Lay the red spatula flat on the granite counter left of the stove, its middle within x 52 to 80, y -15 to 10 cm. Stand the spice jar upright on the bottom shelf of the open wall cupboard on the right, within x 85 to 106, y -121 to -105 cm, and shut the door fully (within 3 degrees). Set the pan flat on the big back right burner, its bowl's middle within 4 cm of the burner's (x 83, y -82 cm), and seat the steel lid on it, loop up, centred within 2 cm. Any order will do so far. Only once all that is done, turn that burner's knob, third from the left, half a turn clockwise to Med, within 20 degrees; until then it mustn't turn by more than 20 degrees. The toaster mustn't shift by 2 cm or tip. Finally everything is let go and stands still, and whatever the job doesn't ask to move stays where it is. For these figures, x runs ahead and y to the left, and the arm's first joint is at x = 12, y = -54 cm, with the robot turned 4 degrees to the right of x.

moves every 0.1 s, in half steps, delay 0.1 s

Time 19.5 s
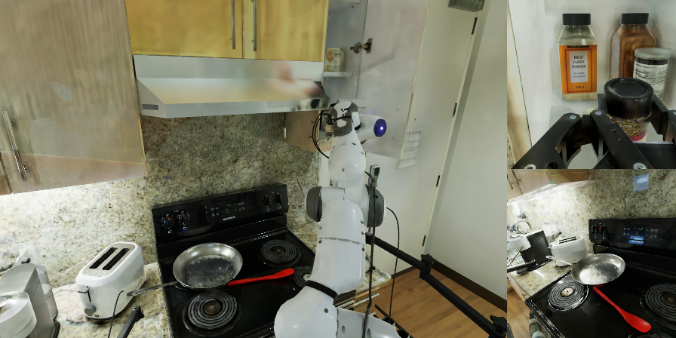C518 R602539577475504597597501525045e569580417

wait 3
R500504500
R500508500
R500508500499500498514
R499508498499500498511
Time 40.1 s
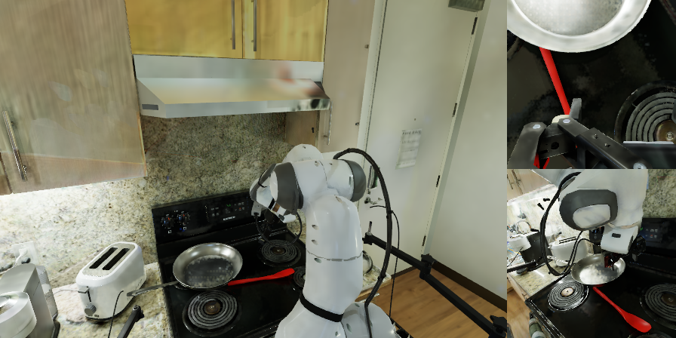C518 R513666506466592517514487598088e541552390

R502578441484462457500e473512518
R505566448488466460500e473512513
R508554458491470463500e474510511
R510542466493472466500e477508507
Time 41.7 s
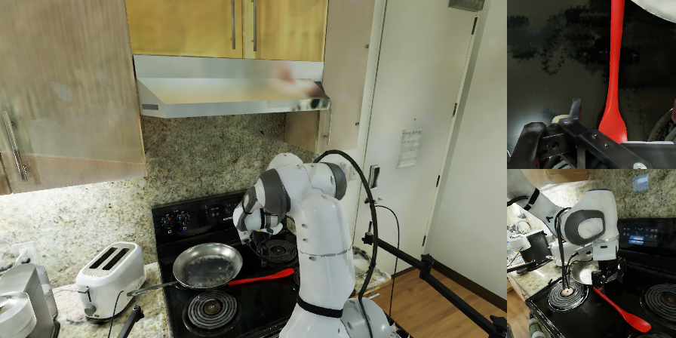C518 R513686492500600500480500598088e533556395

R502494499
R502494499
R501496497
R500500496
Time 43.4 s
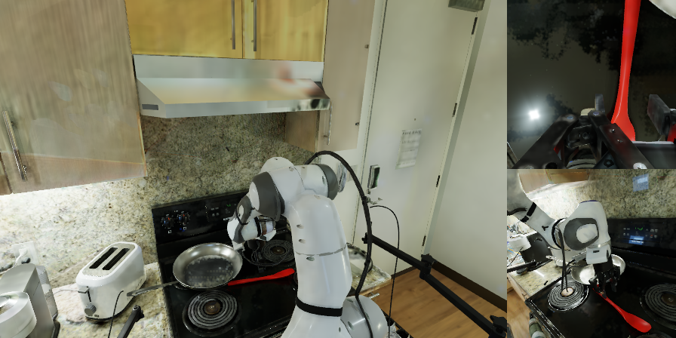C518 R512694489514599501480502598044e528558397

R504560524505500496500
R507554527505500496500
R505542528
R501540528
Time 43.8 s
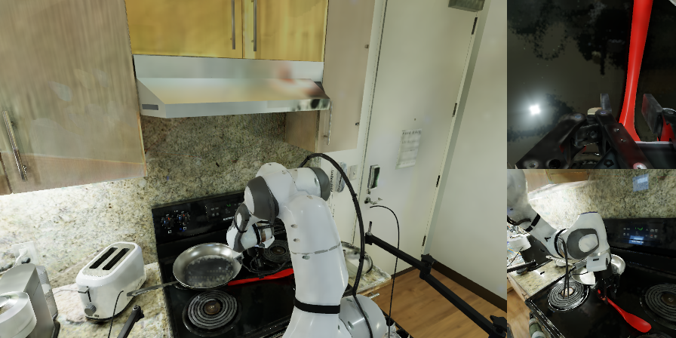C518 R513701488517599501480502598038e526561400

R498536527
R496534528
R498534527
R499536529
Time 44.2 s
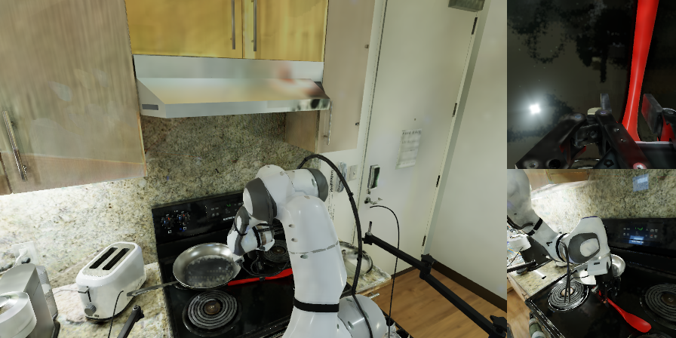C518 R514704488517599501480502598038e525563401

R499536529
R499534529
R498528527
R496524528
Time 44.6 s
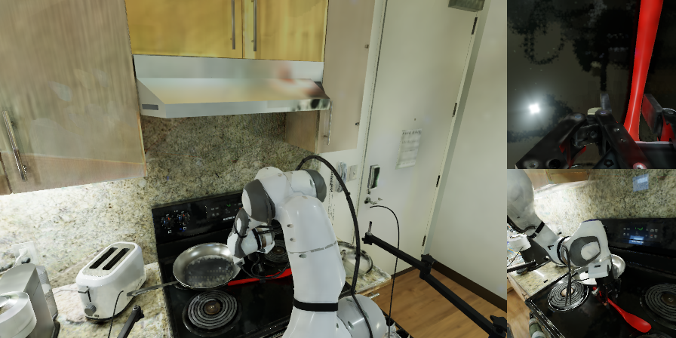C518 R514706488517598501480502598038e524564403

R496520528
R496516528
R495516526
R497516525
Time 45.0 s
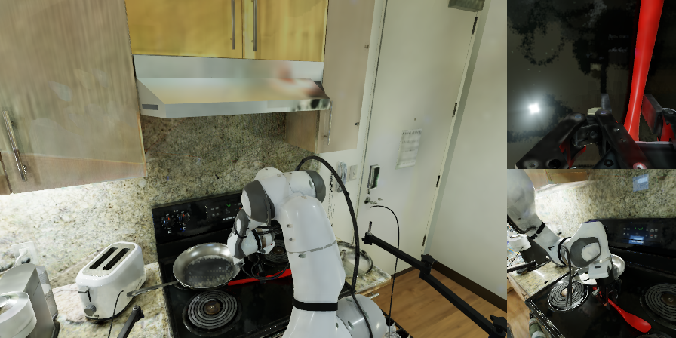C518 R514707489518598502480502598038e524565403

R498516522
R498514516
R498508510
R497502503
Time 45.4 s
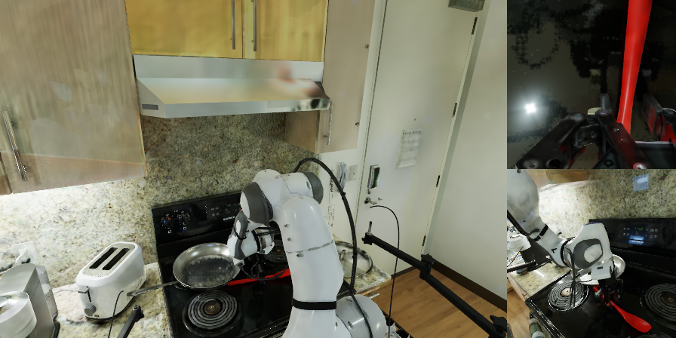C518 R514709492518598503480501598038e523566405

hold
R498496496
R500496496
R500496496
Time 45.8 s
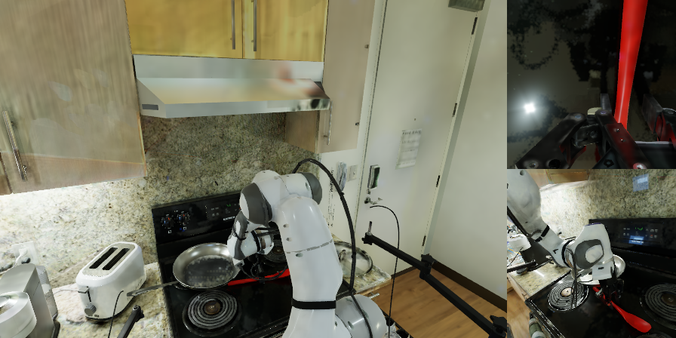C518 R514710492518598503480500598038e523567405

R500496496
R500496496
R500496496
R500496496
R500496496
R500496496501500502462
R500496496501500502462
R500496494501500502466
R500498494500498500475
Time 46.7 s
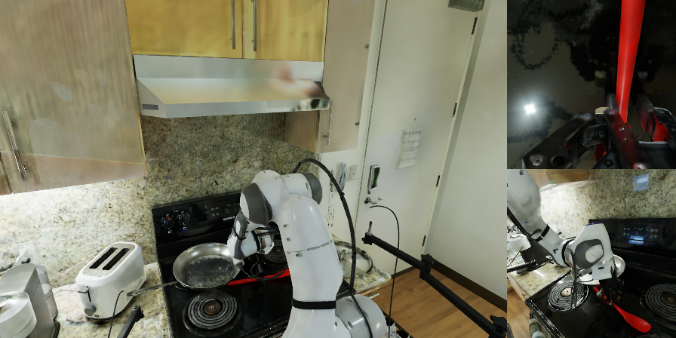C518 R514709492518598503480500598021e523567405

R500500496500498500484
R499500498500498500486
R497500499500498500487
R498500501500498500487
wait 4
R501492497500498496490
R505486496501498491490
R513470490503500486490
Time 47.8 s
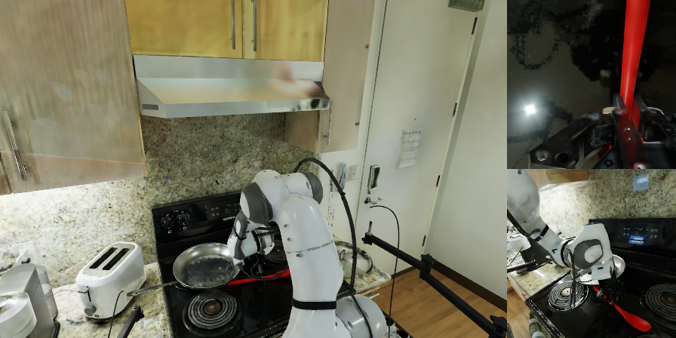C518 R513709492517598504480500598013e523566405

R524456484503502481490
R536446477503504481490
R545438468502504484490
R550434464501506487490
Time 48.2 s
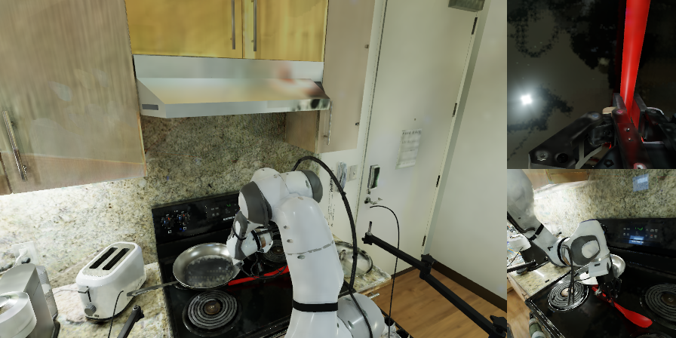C518 R515705491522597506477499597013e522564402

R555432460500506489490
R549426462499506492490
R544420465498506496490
R532410474496506502490
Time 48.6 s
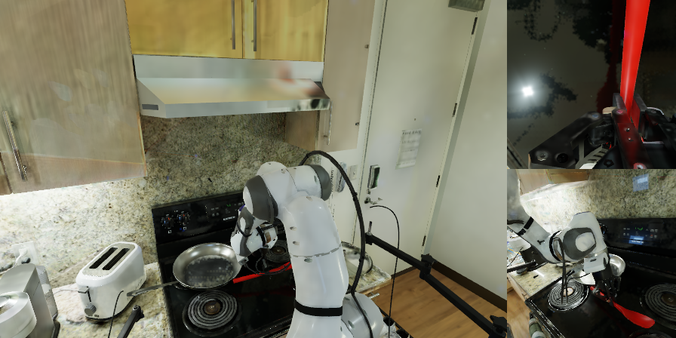C518 R521697488525597507477499597013e526558395

R524404479494506507490
R518426486495504504490
R514454488495504504490
R512480487494502502490
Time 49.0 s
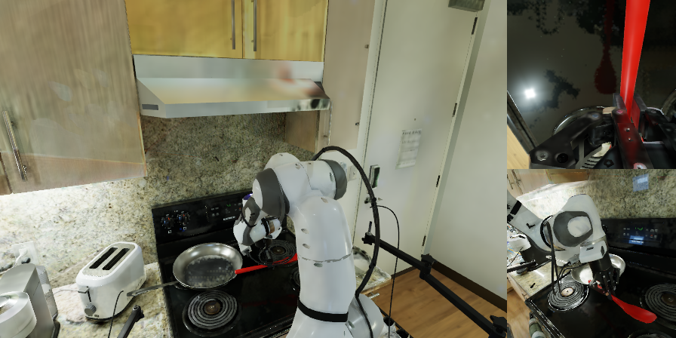C518 R523685486522597507479498598013e531553389

R510496487494502500490
R510500492493502499490
R508498494495504498490
R508496499
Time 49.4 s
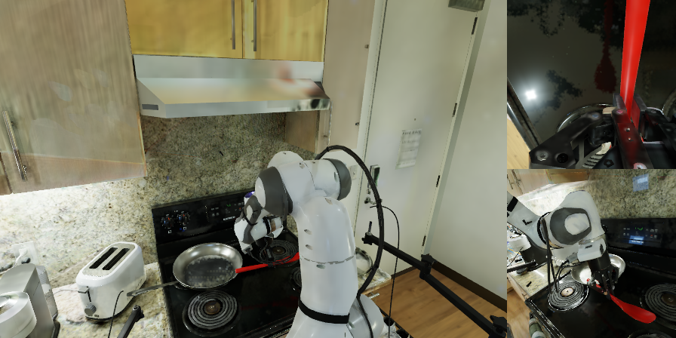C518 R523684485522597506479499598013e532552387

R505496502
R502494506
R500494506
R499496507
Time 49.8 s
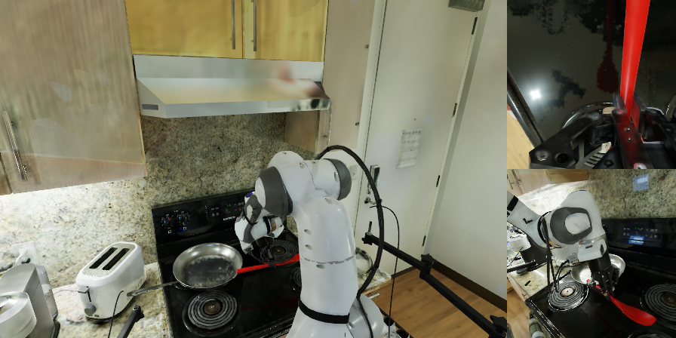C518 R524684484522597504480500598013e533552387

R500498504
R499502503
hold
hold
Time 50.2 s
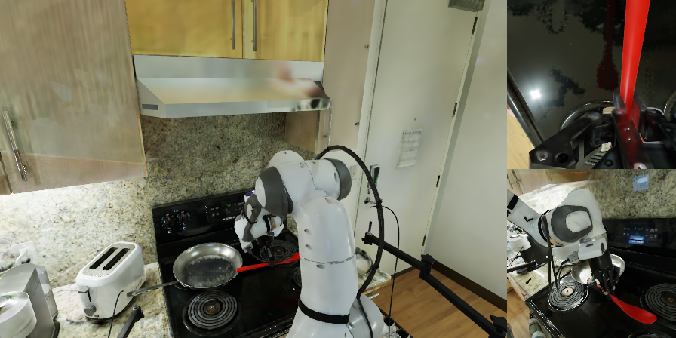C518 R524683485522597504480500598013e532552387

hold
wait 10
R484494498
R468488491
R445480482
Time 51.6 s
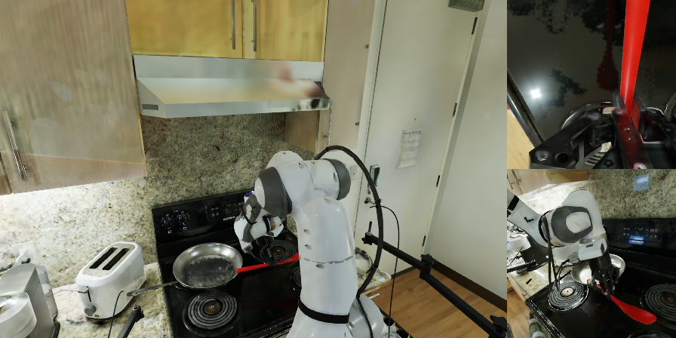C518 R524683484522597504480500598013e532552387

R426472472
R416464465
R410458461
R414454460
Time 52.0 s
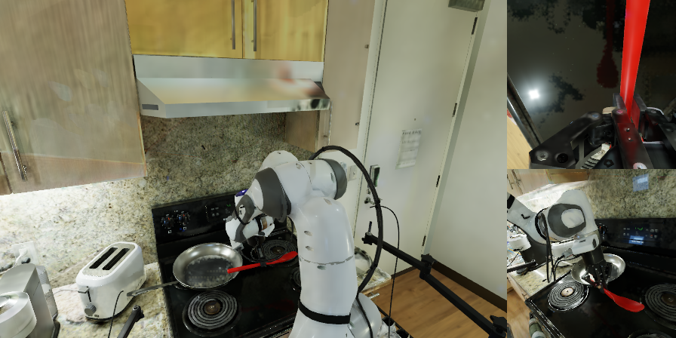C518 R513681482523597505478501598013e530552386

R416454459
R419454460
R419456460501504502490
R419460460
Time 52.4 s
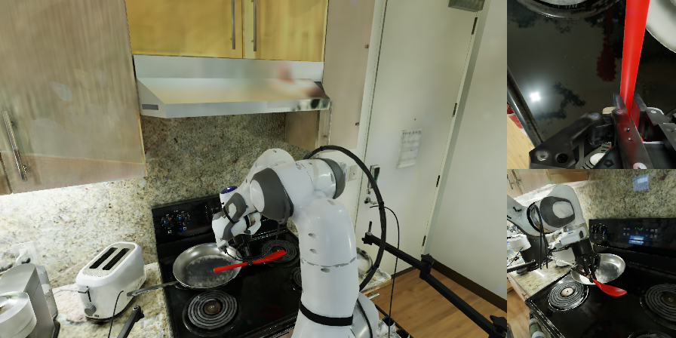C518 R500676478522597505478500597013e528551383

R418462458501502502490
R416464459500500500490
R417466461500500500490
R417468461501498502490
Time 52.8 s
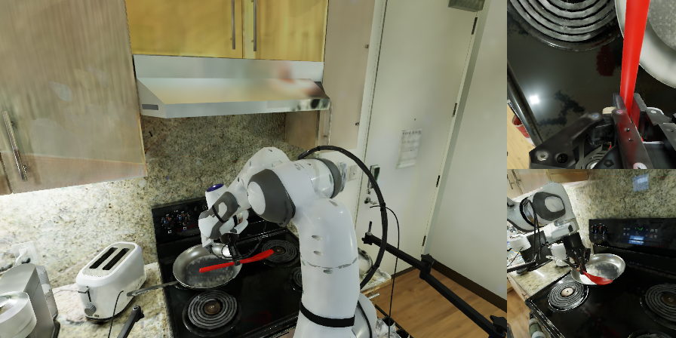C518 R487672473522597505476500597013e527550380

R416470463501498502490
R418474463503496501490
R416476463502496499490
R416480463502496499490
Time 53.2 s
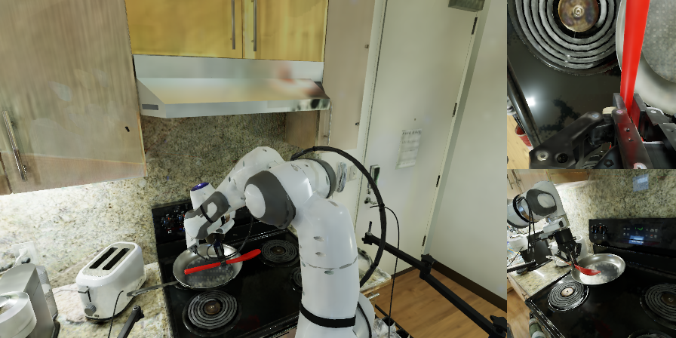C518 R473669468520598507472499596013e524550379

R415484466502494499490
R412490471500492500490
R412494471500492500490
R411498474501492502490
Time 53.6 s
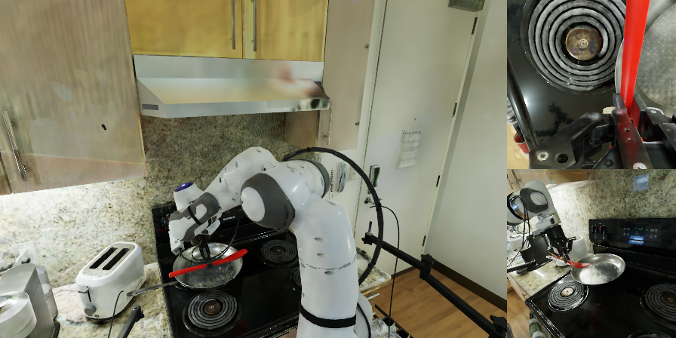C518 R460667462519598508466499594013e522551378

R411498474503490501490
R409500473503490501490
R409500473503488501490
R409500473502488499490
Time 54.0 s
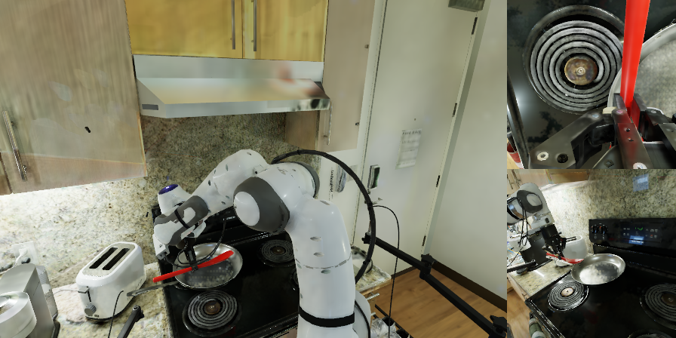C518 R447666458517598510458497591013e517552378

R409500475502488499490
R409498475502488499490
R408498477503486501490
R408498477503486501490
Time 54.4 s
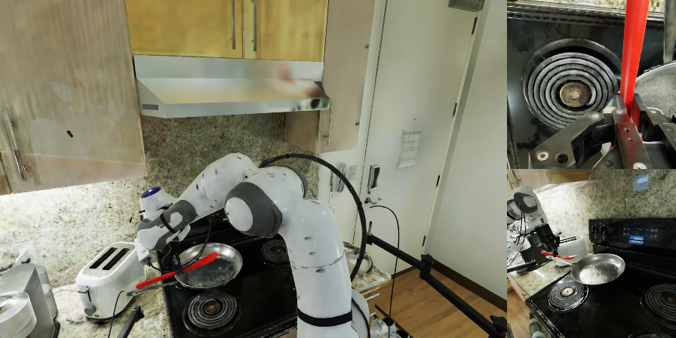C518 R431666452514598512450496587013e511555378

R408500477503486501490
R411500478502484499490
R409500479504484498490
R410498481504482498490
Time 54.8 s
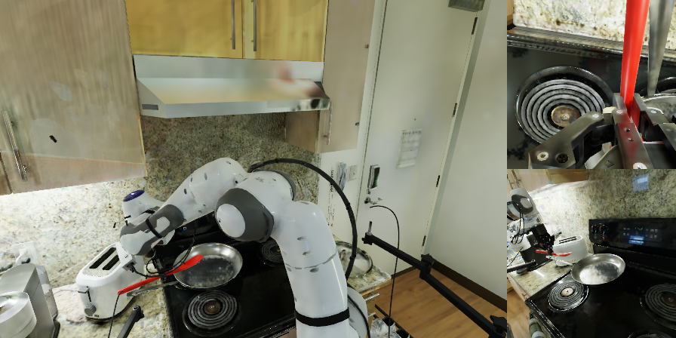C518 R418667447511598514444495582013e506559379

R408498482504482498490
R409498484504480498490
R408498486504480498490
R408498486506480500490
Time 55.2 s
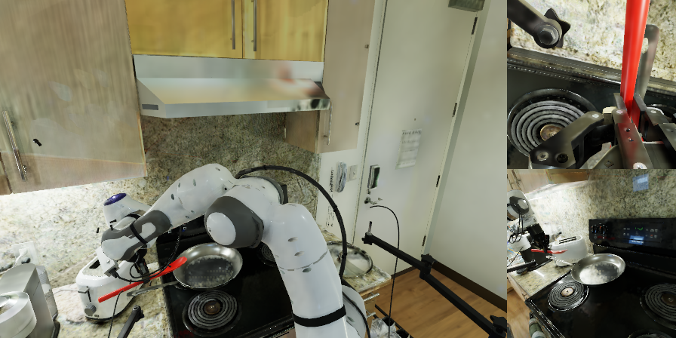C518 R404667441509599515436494577013e499563379

R408498486506482500490
R407498484506482500490
R405498485504482498490
R403500486504482500490
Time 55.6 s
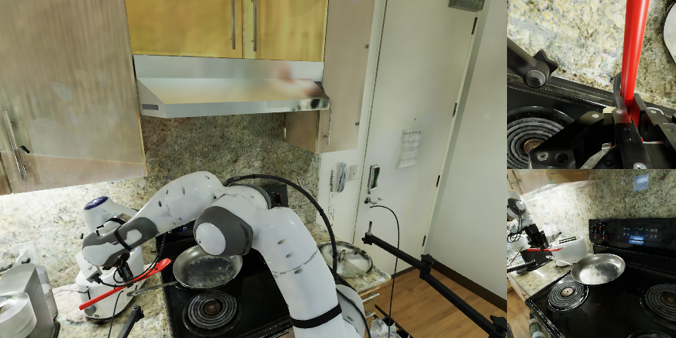C518 R393667437506598516431493572013e494568379

R404504488504482500490
R405516490506482500490
R407526491506482500490
R417544493506484500490
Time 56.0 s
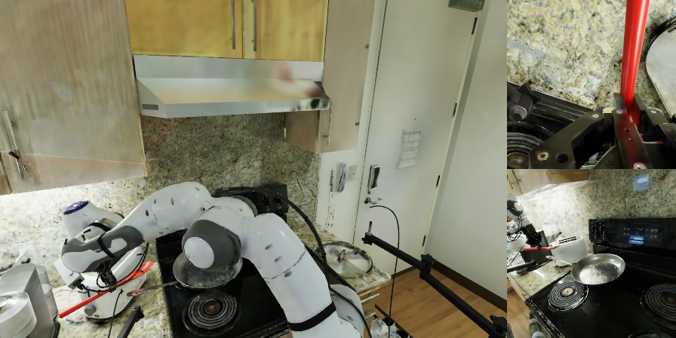C518 R380668432504598517424491565013e486576379

R425556496504486500490
R441570503504490500490
R454578508504492500490
R467582514504494500490
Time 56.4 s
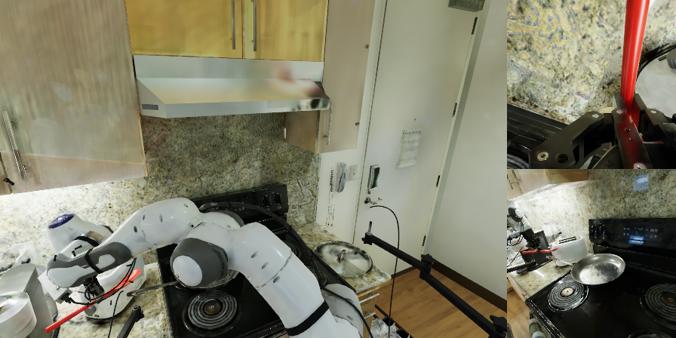C518 R370678429503598518420492560013e479588379

R474584515505496502490
R476584516504496505490
R481584517504498505490
R483582518504498505490
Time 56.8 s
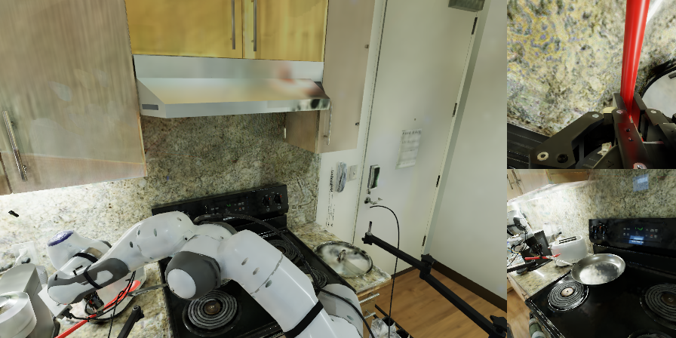C518 R368691428504598518419493558013e476595380

R486582519506500504490
R487582521506500504490
R487582521507500506490
R484558519507502506490
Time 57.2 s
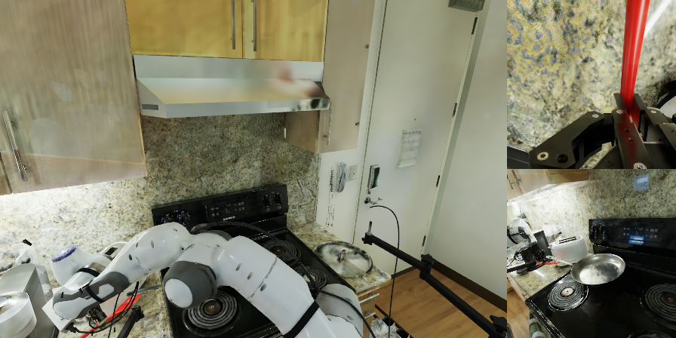C518 R368704428504598517418493557013e474601381

R486552519507502506490
R485544517507502506490
R485540517507502506490
R485532517506504504490
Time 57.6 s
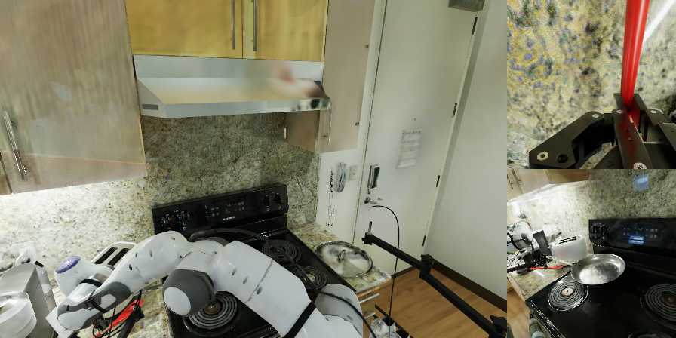C518 R368713429504598517418493557013e473607381

R485528517506504504490
R485524517507504506490
R487520516507504506490
R487518516507504506490
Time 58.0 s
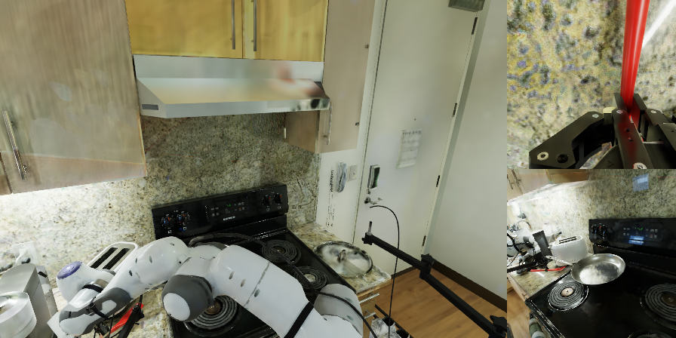C518 R368718429504598517418493557013e472611382

R487516516506504504490
R487516516506504504490
R489516515506504504490
R489514515506504504490
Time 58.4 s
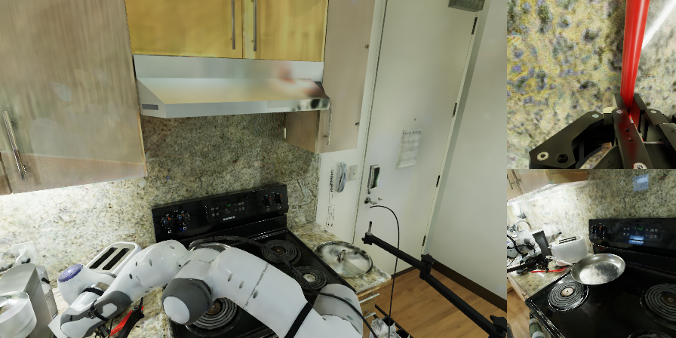C518 R368721429504598517418493557013e472613382

R491508515506504504490
R489502515506504504490
R489500515506504504490
R491500515506504504490
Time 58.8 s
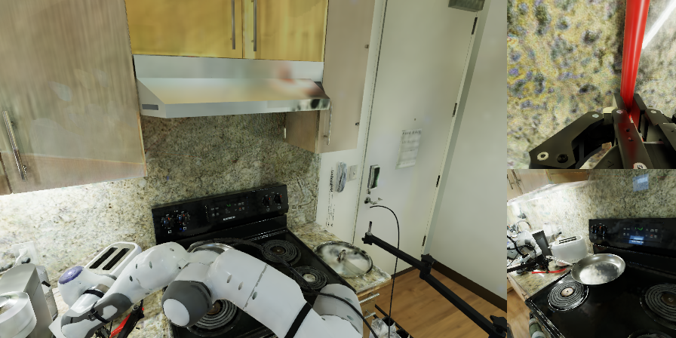C518 R368722429504598517418493557013e471615382

R490500513506504504490
R492500512506502504490
R495500509505502502490
R498500505
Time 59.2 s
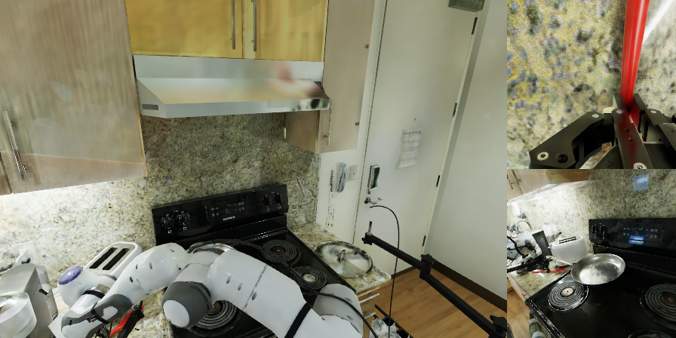C518 R367722430503598519419491558013e471615382

hold
hold
hold
hold
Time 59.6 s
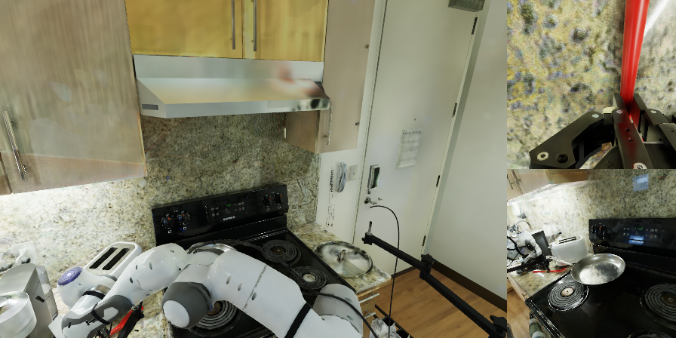C518 R367722431502598520419490558013e471616382

hold
R500500500500500500525
R499500498500500500525
R499500498500500500524
R501500497498500501516
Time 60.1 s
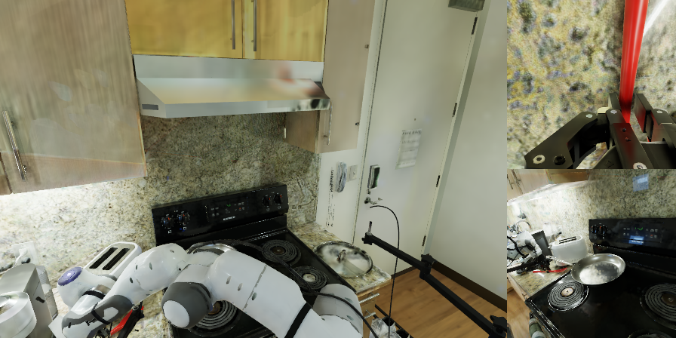C518 R366722431502598521419490558030e471616382

R501500497498500501507
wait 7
R504484498
R504466498
R503438497
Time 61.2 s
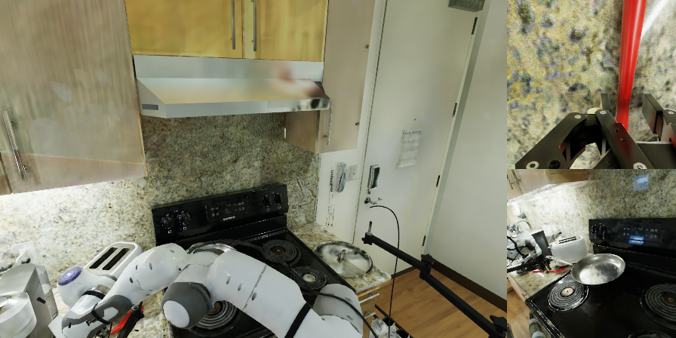C518 R366722431502598521419489558038e471615382

R505412496
R510396492
R515388489
R523388486495500493500
